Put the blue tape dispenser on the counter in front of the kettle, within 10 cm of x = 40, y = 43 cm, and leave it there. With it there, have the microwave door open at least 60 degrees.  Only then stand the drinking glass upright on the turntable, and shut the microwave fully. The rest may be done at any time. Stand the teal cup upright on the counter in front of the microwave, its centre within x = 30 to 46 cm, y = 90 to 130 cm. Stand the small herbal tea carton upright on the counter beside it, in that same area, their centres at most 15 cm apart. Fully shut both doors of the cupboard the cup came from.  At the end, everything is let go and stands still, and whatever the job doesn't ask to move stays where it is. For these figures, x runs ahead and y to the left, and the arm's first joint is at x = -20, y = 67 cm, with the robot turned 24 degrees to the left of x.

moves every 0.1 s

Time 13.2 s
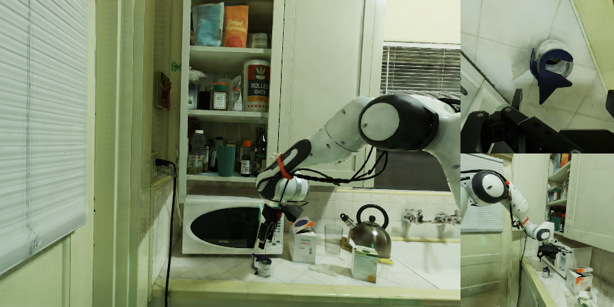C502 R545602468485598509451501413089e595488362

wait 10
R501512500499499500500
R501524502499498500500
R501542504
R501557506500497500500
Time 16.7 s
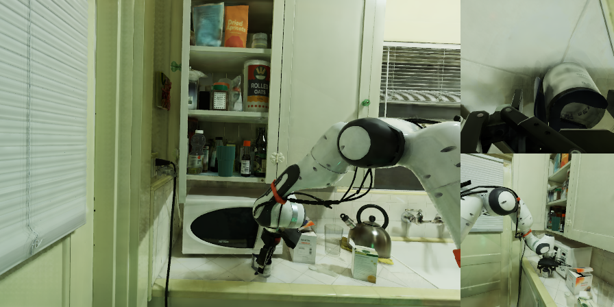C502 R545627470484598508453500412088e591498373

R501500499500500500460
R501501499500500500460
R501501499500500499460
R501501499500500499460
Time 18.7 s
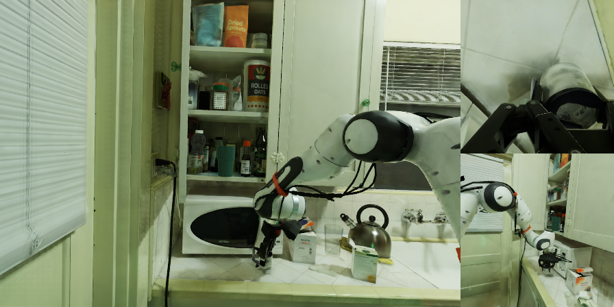C502 R545619469485599508453500412053e592494370

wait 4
R509493499
R518488497501501501490
R538476493501503501490
R554466490500504501490
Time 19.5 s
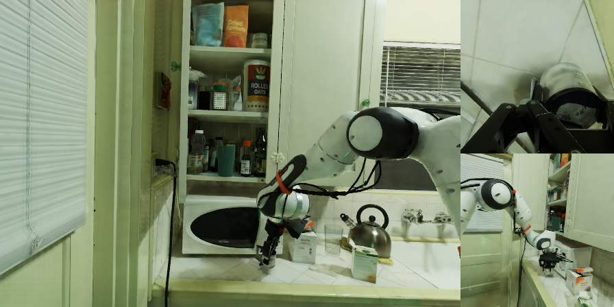C502 R550616469486599509451501413053e594492367

R571457487500505501490
R581452483500505501490
R586452482499505501490
R586453481499505501490
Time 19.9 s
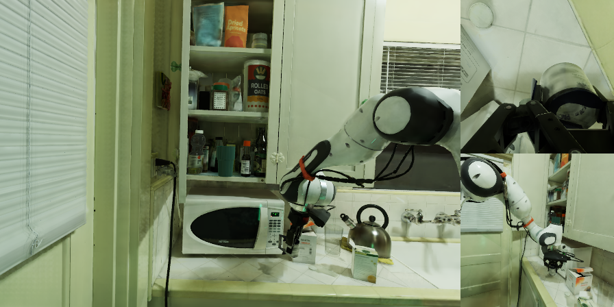C502 R571605468486598510445501417053e603485359

R586456483499506501490
R585459486500507501490
R585463490500507501490
R586466494500508500490
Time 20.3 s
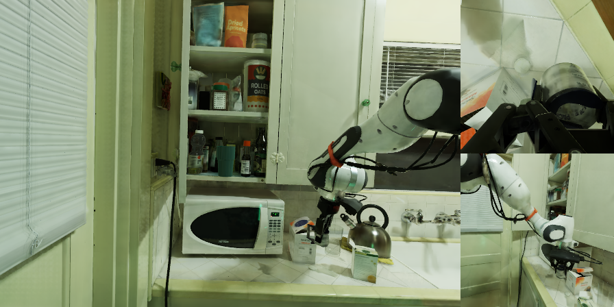C502 R601591465487598512435500424053e613479348

R587470498500509500490
R588473502500510500490
R589479506500511501490
R590484511500512500490
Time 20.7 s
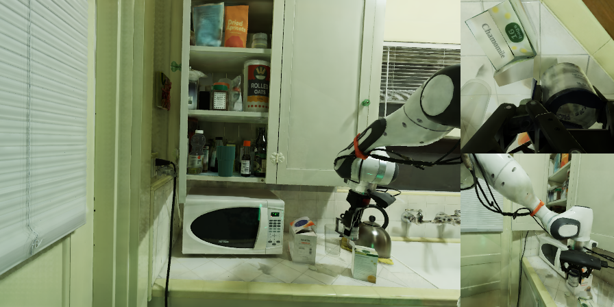C502 R629584463489598514426501433053e619477344

R587493515500512500490
R583501518499512500490
R575515522499512501490
R569526525499511501490
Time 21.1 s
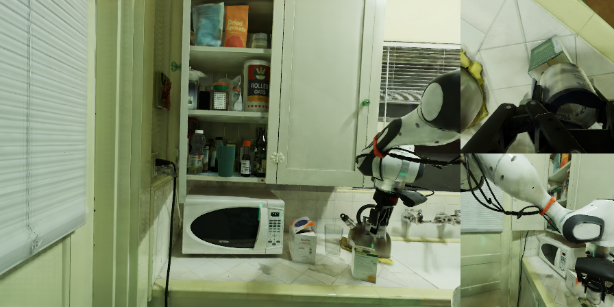C502 R652582463491598515417501444053e621478346

R562540525499511501490
R557549526500510501490
R551560525501509500490
R547568524502508499490
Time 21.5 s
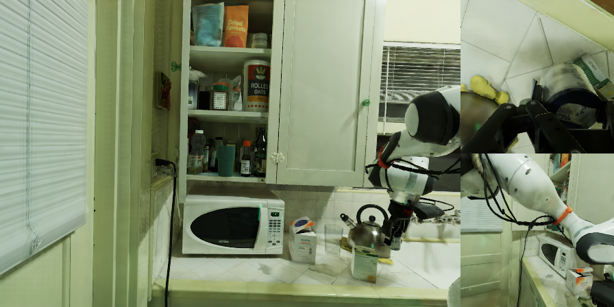C502 R670596465492599514410499457053e624484359

R538573522502506499490
R530574520502505499490
R520566520502503499490
R514558519
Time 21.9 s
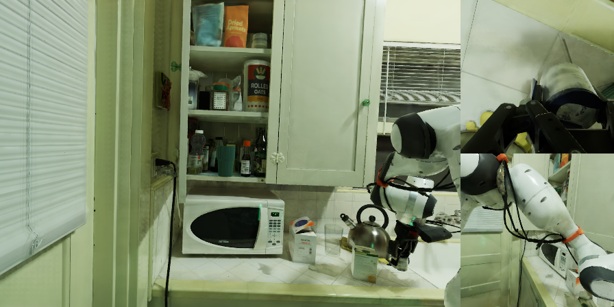C502 R677616465493599514407499463053e625491371

R509544519503500500490
R507533518504499500490
R506520518504499500490
R506511517504498500490
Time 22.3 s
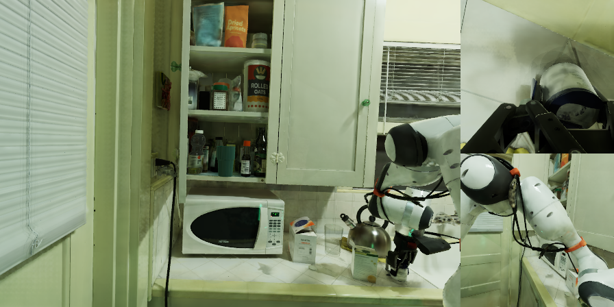C502 R678625466494599513407499464053e626495376

R506506516504498500490
R505504515504498501490
R505505514503499501490
R505505513503499501490
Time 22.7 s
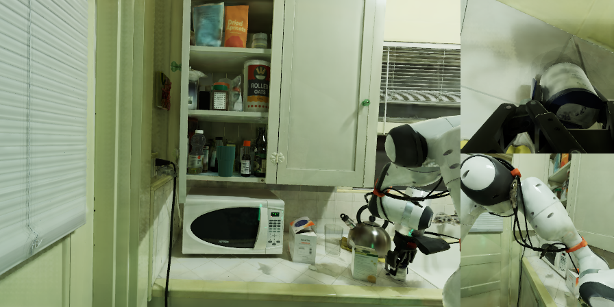C502 R678625468493599515407499463053e627496376

R505505511
R504505508
R502504505
R500502503
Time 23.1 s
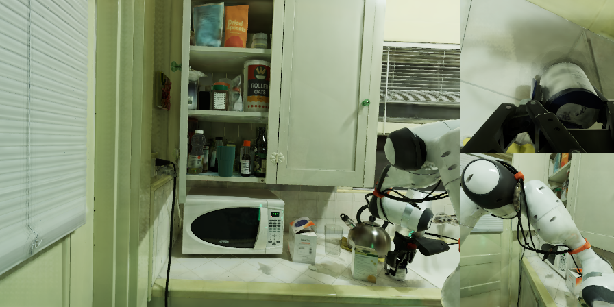C502 R679626470493598516407499463053e628498378

hold
R499498500
R499498498
R500498498
R499498498
R499498498
R499498498
R499498498
R499498498
R499498498
R499498498
R499498498
R499499498
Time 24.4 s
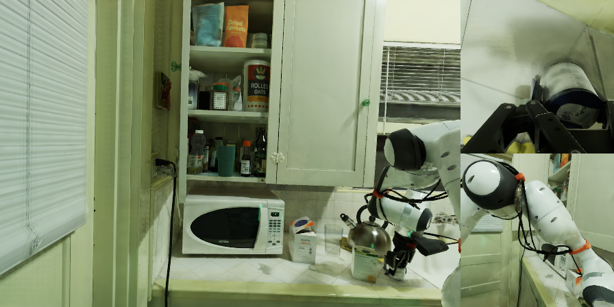C502 R679626471493598516407500462053e628498378

R499499497
R499500497
R499500497
hold
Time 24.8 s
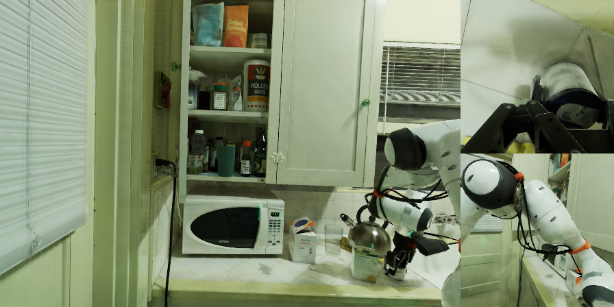C502 R679626470493598516407500462053e628498378

hold
hold
hold
hold
R500500501500500499537
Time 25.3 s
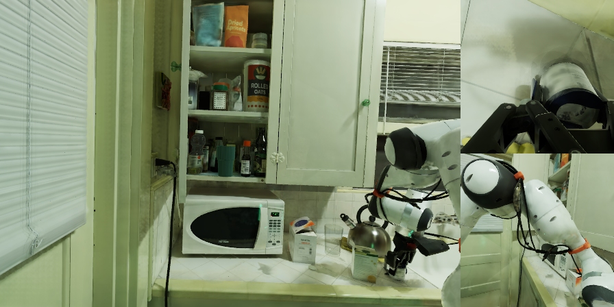C502 R679626470493598516407499463053e628498378

R500501501500500499537
R500501501500500499537
R501501500500500499528
R501490500500500500518
